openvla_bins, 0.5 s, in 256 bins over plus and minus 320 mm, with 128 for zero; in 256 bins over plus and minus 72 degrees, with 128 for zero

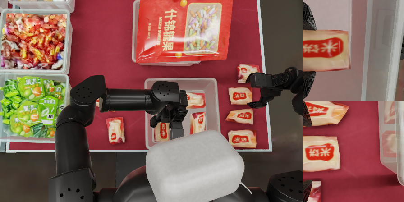R 417 -34 1072, -31 16 94, 0 -99 17, 90. L 45 118 1098, -23 46 86, -97 -6 -23, 66. Camera 1124, 0 -17 -99

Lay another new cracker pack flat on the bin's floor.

128 128 128 128 128 128 248 130 127 123 128 128 128 203
